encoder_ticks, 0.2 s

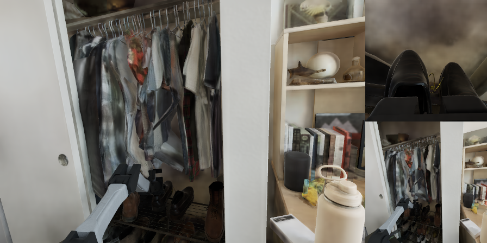R joints 29 172 123 23 12 -6, 618 294 -141, 87 24 -42, 34 -92 18, 3. Camera -111 -440 492, 79 59 -18, 59 -80 -6
2377,4004,3445,2315,2187,1985,3

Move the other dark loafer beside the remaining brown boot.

2368,4059,3488,2322,2166,1994,0
